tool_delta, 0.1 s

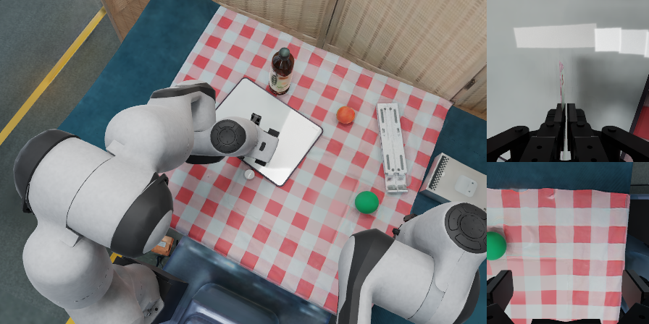R 304 887 83, 1 100 -2, -43 -1 -90, 85. L 25 1105 425, 17 92 35, -39 39 -83, 2. Camera 1188, 0 95 30, 100 0 0

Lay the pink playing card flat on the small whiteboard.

L505488507505500499498
